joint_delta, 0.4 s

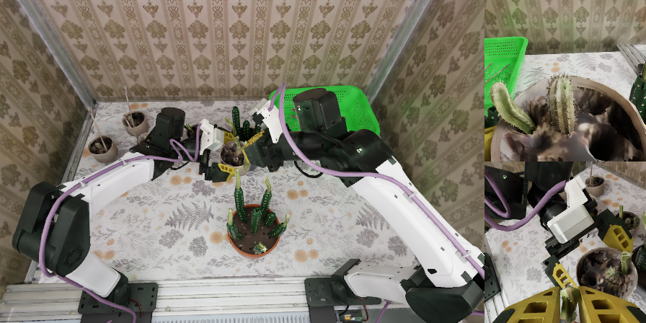R joints 34 73 84 -47 -26 -3, 253 -43 351, 36 77 -53, 82 -53 -21, 11. L joints -26 95 63 2 61 27, 308 -11 234, -1 -97 -24, -100 1 -1, 83. Camera -91 -12 840, 54 -3 -84, -3 -100 2

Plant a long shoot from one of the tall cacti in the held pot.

R452604597497381389496 L500500500500500500489
